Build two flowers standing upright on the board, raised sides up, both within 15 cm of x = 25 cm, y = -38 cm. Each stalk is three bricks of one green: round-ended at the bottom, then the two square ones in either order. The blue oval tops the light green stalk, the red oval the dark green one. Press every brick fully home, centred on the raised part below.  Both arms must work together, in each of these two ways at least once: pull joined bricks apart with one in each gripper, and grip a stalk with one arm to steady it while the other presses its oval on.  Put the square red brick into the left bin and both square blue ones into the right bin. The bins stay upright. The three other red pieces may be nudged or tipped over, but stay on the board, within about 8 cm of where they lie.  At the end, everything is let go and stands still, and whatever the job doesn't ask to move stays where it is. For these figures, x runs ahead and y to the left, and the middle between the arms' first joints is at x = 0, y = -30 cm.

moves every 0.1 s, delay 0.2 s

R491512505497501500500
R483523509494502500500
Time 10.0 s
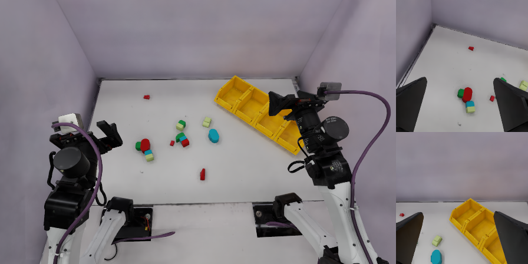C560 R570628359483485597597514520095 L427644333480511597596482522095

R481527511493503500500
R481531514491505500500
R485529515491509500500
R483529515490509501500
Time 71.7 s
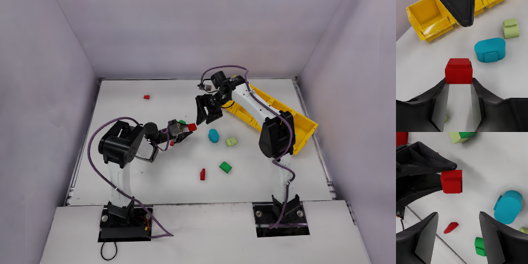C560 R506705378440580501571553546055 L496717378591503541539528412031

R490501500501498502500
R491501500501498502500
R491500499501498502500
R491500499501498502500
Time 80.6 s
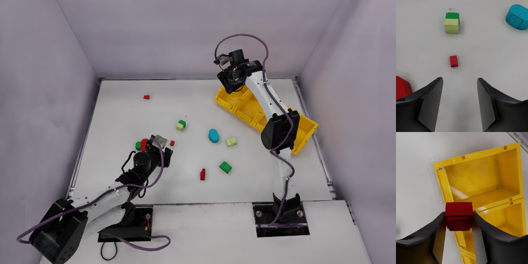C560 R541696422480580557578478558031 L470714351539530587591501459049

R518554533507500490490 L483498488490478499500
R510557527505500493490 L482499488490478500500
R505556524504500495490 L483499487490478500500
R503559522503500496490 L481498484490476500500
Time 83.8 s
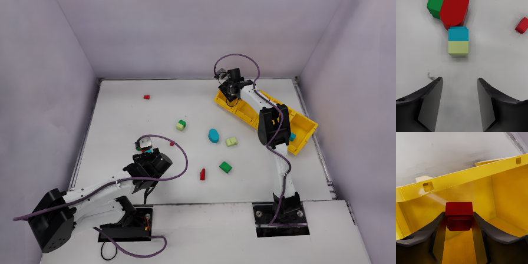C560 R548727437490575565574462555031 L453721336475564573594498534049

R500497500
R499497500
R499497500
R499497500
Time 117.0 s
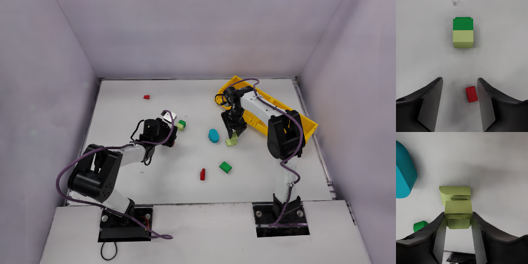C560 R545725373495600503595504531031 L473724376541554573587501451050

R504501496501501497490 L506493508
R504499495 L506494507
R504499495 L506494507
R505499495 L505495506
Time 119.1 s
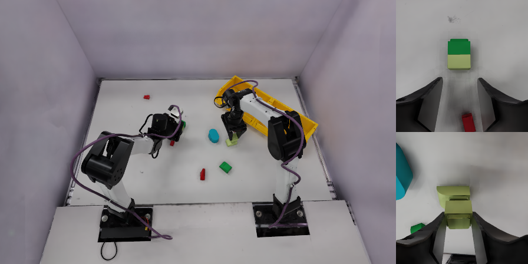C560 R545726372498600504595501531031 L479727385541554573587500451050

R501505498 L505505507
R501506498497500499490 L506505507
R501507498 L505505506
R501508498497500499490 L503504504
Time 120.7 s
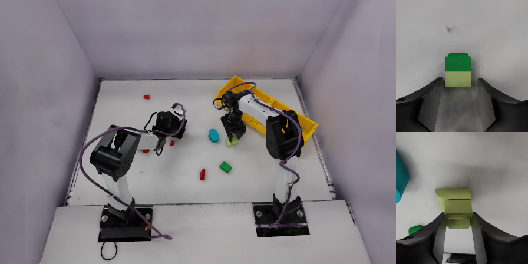C560 R545729371499600501595500531031 L482730389541554573587500451050

hold
hold
hold
R500499500502501501490
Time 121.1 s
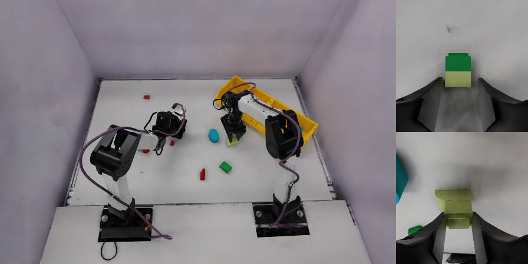C560 R546729370499600500595500531031 L482731389541554573587500451050

R501499499504502502490
R501500499504502501490
R501500497503502501490
R500501499
R500503498
R501504498
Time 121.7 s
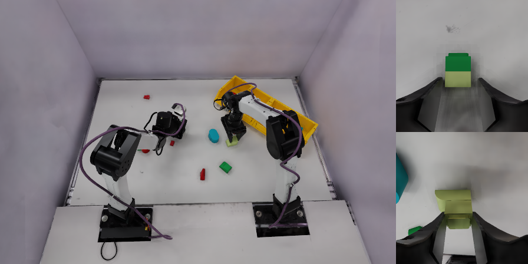C560 R546729370499600502595501530031 L482731389541554573587500451050

R501506498
R501507498
R500509498
R500509498
R500509498
R500509498
R500509498
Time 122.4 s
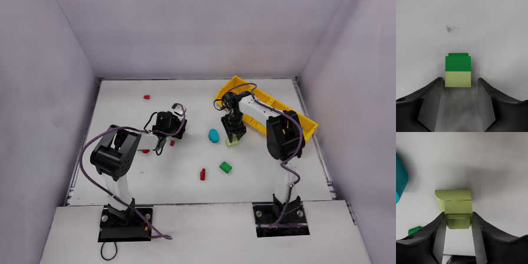C560 R546729370499600502595501530031 L482731389541554573587500451050

R501509498
R500509498
R500509498
R500509498
R501509498
R500509498
R500509498
R500509498
R500509498
R500505499500501500490
R500500500
R500500500500500500518 L499501500500500500460
R500500500500500500518 L499501500500500500460
R499501501501500500518 L499501500500500500462
R499500502 L499500500500500500471
R499498502 L499500500500500500471
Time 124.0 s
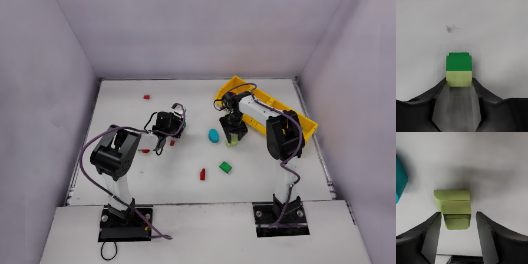C560 R546730370499600502595501530047 L482731389541554573587500451031

R498497502 L499500500500500501471
R498497502
R499483502501500502500 L499485500
R499468501 L499469499
R491455504500499510500 L501460497503505498490
R484446508499499517500 L502452495507510495490
R477450508497498524500 L504459493511516492490
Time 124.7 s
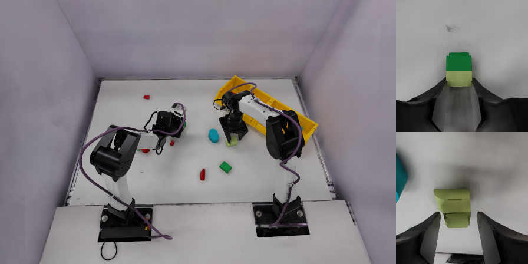C560 R545728370499600501595501530049 L482729389541555572587500451031

R474455508495497527500 L507472488512521491490
R472466506494497528506 L506485484512524490490
R469474505492496528506 L509487483514526489490
R467483504491495528500 L512482485517528488490
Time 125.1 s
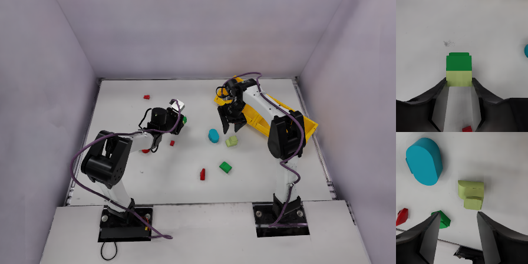C560 R538714375479598501593520530049 L483720388552547571581498442031

R466486506491495529500 L513481487519528488490
R466486507492495530500 L513486485518529488490
R465483509494495531500 L513490482517529488490
R463482510495495532500 L512490480517529488490
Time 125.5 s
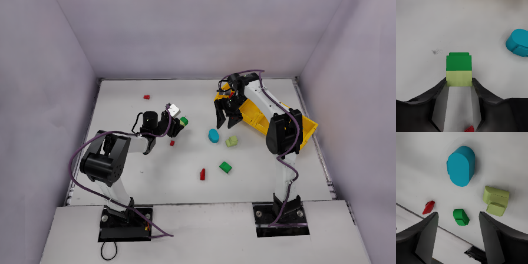C560 R530710377457590493585543529054 L485718385570532564568498426031

R461482510495496532500 L512488479518529488490
R459484511496496532500 L512487477518528489490
R460486511497497530500 L511487476516525490490
R464487510498498527500 L509488477514521491490
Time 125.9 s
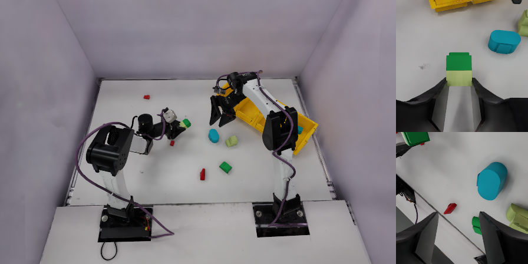C560 R520708379436576486571565527054 L487718383586516549549502413031

R469489508499499522500 L505489482509515494490
R473491505500499517500 L501492486505510496490
R476496501499498513500 L499495490502506498490
R479499497498498511500 L498498493500504499490
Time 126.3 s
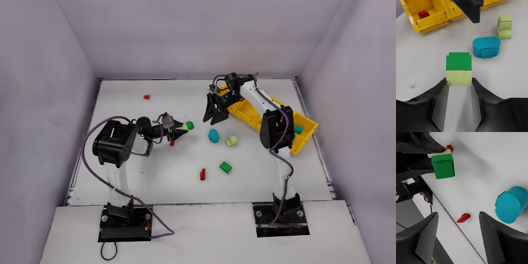C560 R512706382423562484557578525054 L491715379594504535534510407031

R481501497498498509500 L497501494498503500490
R484502497498498509500 L497503494497502500490
R485500499499498508500 L497503495497501500490
R484500498499498508500 L498503496
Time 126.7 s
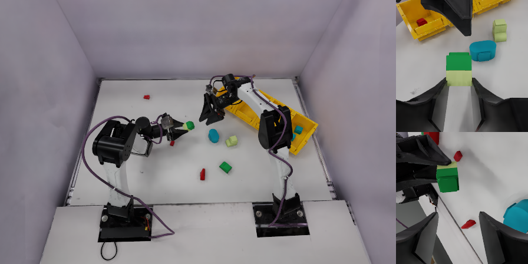C560 R508707381419557483552582525054 L491714378595501531531513406031

R486500498499498507500 L499502497
R489500497499498507500
R492499498499498506500
R494499498499498505500
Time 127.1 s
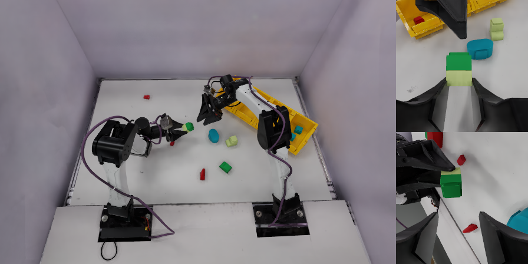C560 R505707381418554483550583525054 L490714377595502530530511405031

R495497498499498505500
R495498498499498505500
R495498498499499504500
R497498499500499503500
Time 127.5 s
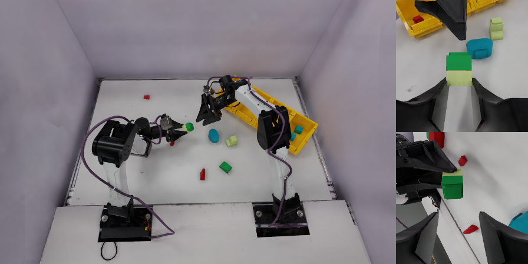C560 R504707381417553483548584525054 L490715377595502530530511405031

R498499498
hold
hold
hold
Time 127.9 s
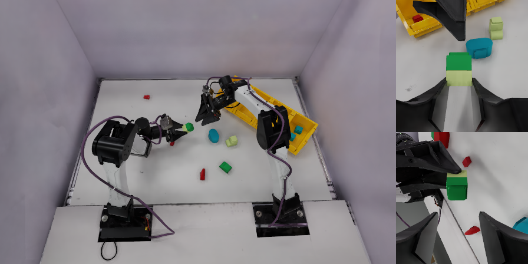C560 R503707381415550482545586525054 L490715376595502530530510405031

hold
L500498501
R491503497499500499500
R484507495
R482508494
R482511495499499499500
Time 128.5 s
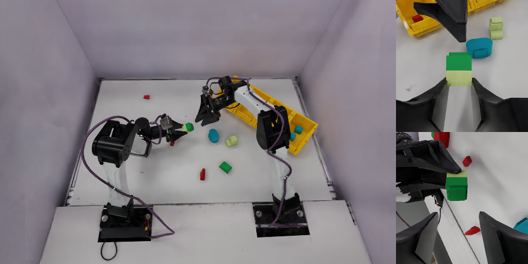C560 R502707380415550481545586525054 L490715376595502530530510405031

R485510499
R488510503
R490510504
R492509504
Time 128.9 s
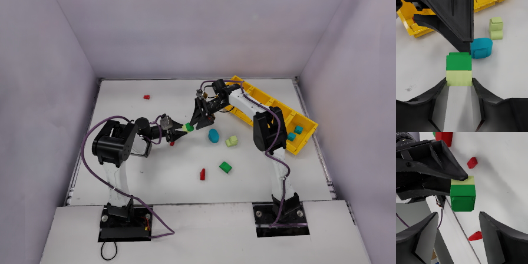C560 R497709377416549478544586524054 L490715376595502530530510405031

R493510503
R493511503
R493513502
R494512503
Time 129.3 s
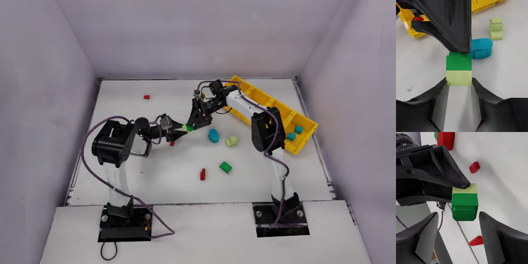C560 R494710377415548478543587524054 L490714376595502530530510405031

R496511503501502497500
R499510504501502497500
R501509505501502497500
R501508505501502497500
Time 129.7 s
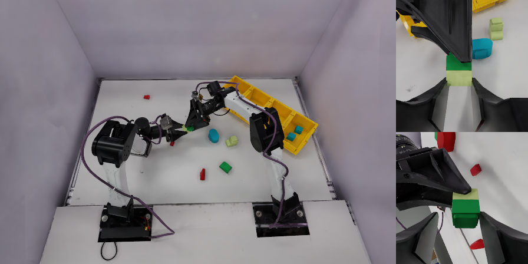C560 R492711376415548478543587524054 L490714376595502530530510405031

R501508505501502497500
R501507504501502497500
R501506504
R501503502
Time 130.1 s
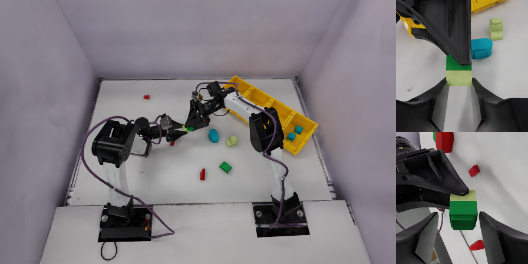C560 R492712377415549479544587524054 L490714376595502530530510405031

R501502501
hold
hold
hold
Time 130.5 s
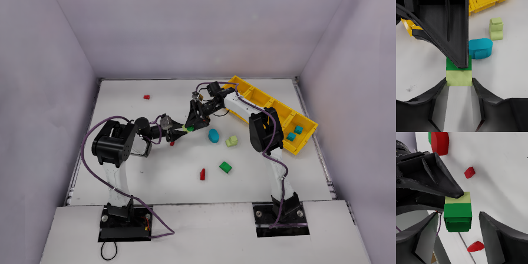C560 R492713378416551480546586524054 L490714376595502530530510405031

hold
R502498500
R502496500
R502496500
R502496500
R502496500
R502496500
R502496500
R502496500
R502496501
R502496501
R501496501
R499496501
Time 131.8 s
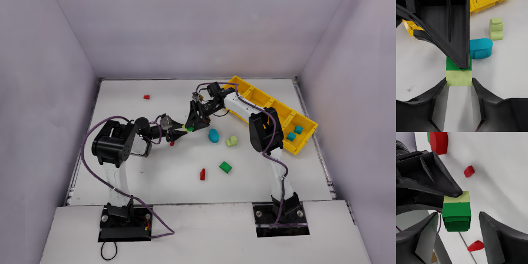C560 R492714377417551479547585523054 L490714376595502530530510405031

R499496501
R499496501
R499496502
R499495503
R500493505
R500495503
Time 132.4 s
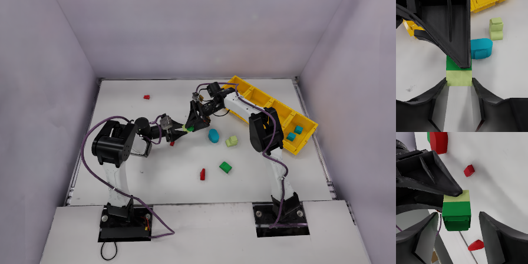C560 R492713377417551479547585523054 L490714376595502530530510405031

hold
R501504499
R502505499
R501505499
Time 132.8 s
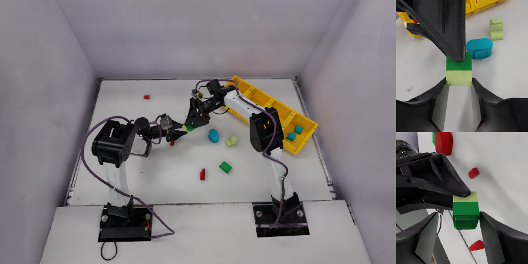C560 R492711378416551480546585525054 L490714376595502530530510405031

R501505500
R501505500
R501504500
R500502500
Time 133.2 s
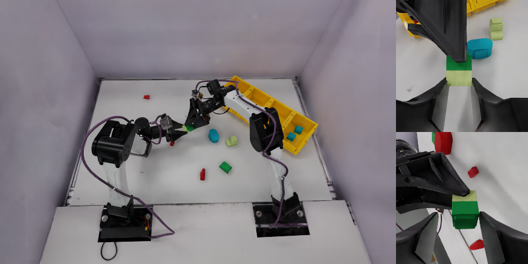C560 R492711378416551480546585525054 L490714376595502530530510405031

hold
hold
hold
R500500499500499501460
R500500499500499501460
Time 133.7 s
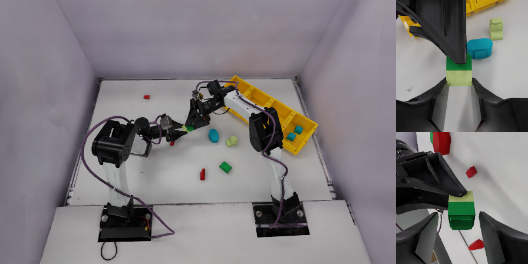C560 R492712378416551479546586524054 L490714376595502530530510405031

R500500500500500500460
R499498499500500500471
R499498499500500500471
R499498500500500500471
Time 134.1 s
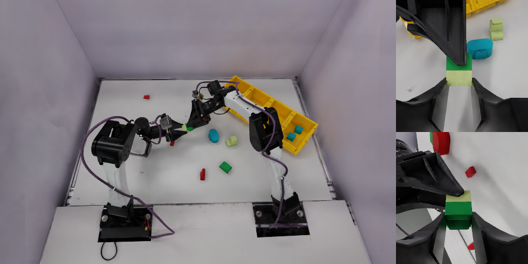C560 R492712378416550479546586524031 L490714377595502531530511405031

R502497501 L500502499
R505495501 L499502499
R508493502 L498503499
R510492501 L497503499
R514489502 L496504499
R518488503 L494506499
R522486505 L493507499
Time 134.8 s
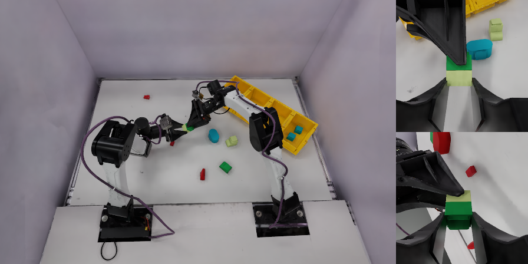C560 R493712378416551479545586525031 L490714376595502530529512405031

R524485506 L491508499
R528480504502500499490 L493508498
R531475501503498497490 L496508497
R537477489506495492490 L497508496
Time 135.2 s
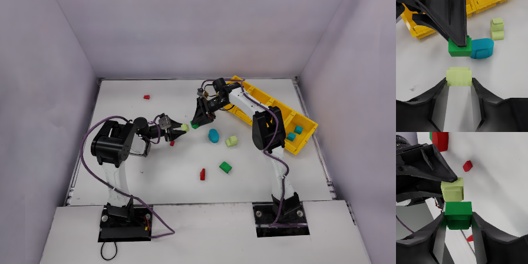C560 R499710380416551479546586523031 L489714377595501531530512405031

R541480479509493487490 L498508496
R536488474508493486490 L498508496
R533491467510492482490 L498508496
R532494464512491480490 L498508497
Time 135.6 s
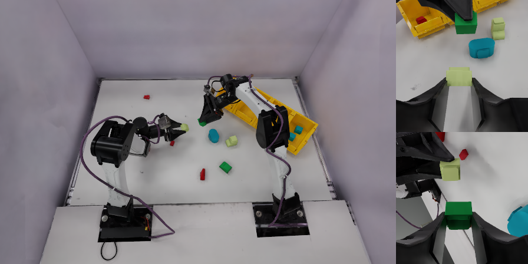C560 R508706380419555479549583526031 L489714377595502531531512406031

R532501460514490476490 L498507498
R530503458515489474490 L499505499
R527505459516489474490 L500503498
R526507462516489474490
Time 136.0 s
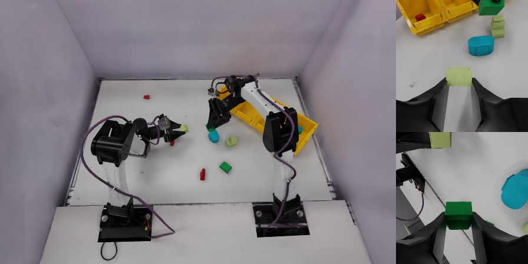C560 R516705371430568479559572537031 L488715377595502532531511406031

R528509465516490473490
R528510467516490473490
R529511467516490473490
R528512468517490474490
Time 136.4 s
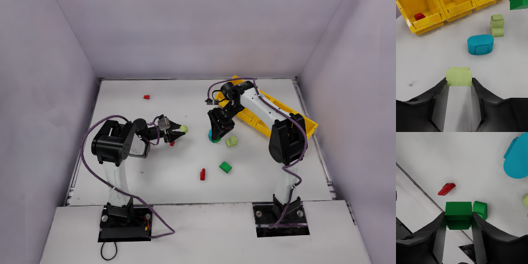C560 R522706358449583480567554551031 L488716376595502531531511405031

R529514470518490474490
R529515471518491474490
R528520475518492476490
R525522480517494478490
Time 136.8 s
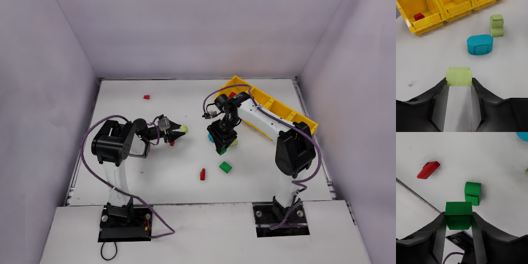C560 R527710345470594485570533564031 L488716376595502531530511405031

R522522486515496482490
R517515495513499486490
R512514502512501490490
R509512506510502493490
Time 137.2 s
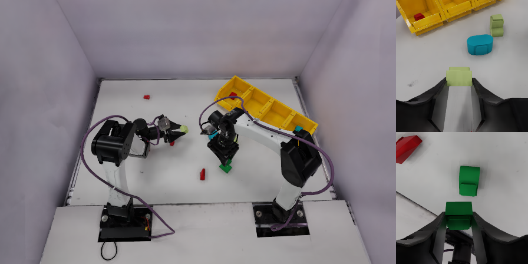C560 R533718335488599491567514573031 L488716376595502531530511405031

R508513505509502494490
R507511504508501495490
R507511503507501495490
R506510503506501495490
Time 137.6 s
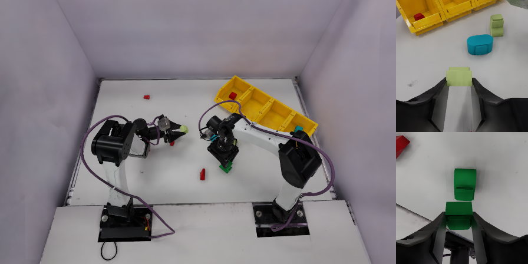C560 R534722335492600495567509574031 L488716376595502531530511405031

R507511503506501495490
R507512502505501495490
R508511501505501494490
R507508501504501494490
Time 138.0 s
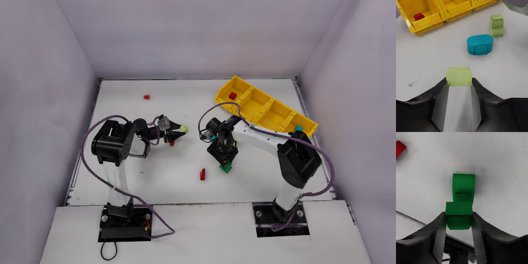C560 R534724336492600498567507574031 L488716376595502531530511405031

R507506501504501495490
R508506501504501495490
R508506501504502494490
R509505500503502494490
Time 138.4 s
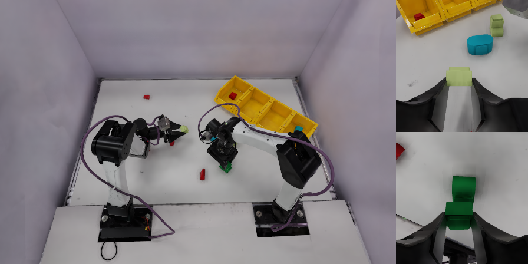C560 R534725336492600498566506575031 L488716376595502531530511405031

R507504501503501495490
R506502501502501496490
R504501501
hold
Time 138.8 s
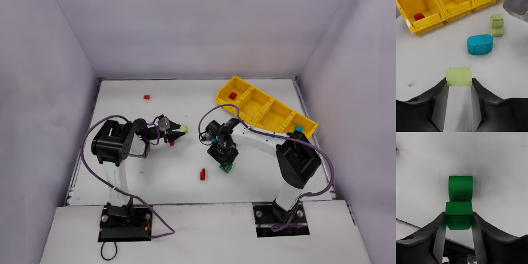C560 R535726336496600501567502574031 L488716376595502531530511405031

hold
hold
hold
R498500498500499501490
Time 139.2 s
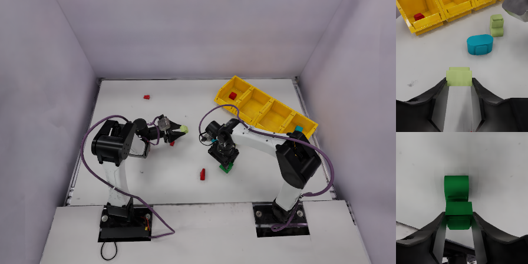C560 R536726336498600502568500574031 L488716376595502531530511405031

R496500498
R496502498
R497502499499499501490
R499504500
R499505499499500500490
R500505499498500499490
